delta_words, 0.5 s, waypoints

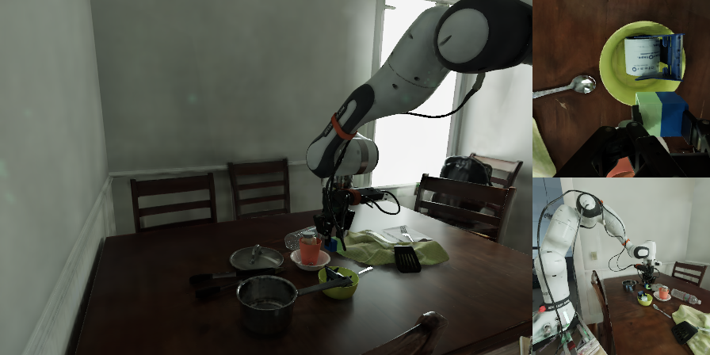R 204 389 879, 1 100 -1, -88 0 -47, 39. Camera 538, 0 22 98, 100 -1 0

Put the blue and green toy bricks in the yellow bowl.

R left 3 down 5 away 7 tipaway 1 cw 1 close 39
